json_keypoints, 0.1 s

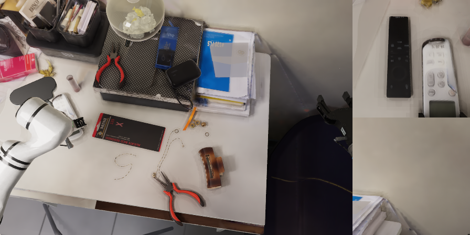R 523 -319 125, 92 26 -29, 27 -96 -1, 62. L 391 351 23, 25 18 -95, 57 -82 -1, 47. Camera 121 27 889, 37 5 -93, 13 -99 0
{"right": {"points": [412.8, -350.9, 160.0, 512.1, -279.9, 125.7, 534.5, -358.7, 125.2]}, "left": {"points": [360.6, 329.5, 136.7, 410.0, 323.8, 22.5, 371.5, 378.9, 22.8]}}

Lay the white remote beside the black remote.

{"left": {"points": [360.5, 329.6, 136.5, 398.9, 339.6, 22.3, 382.5, 363.1, 22.4]}}
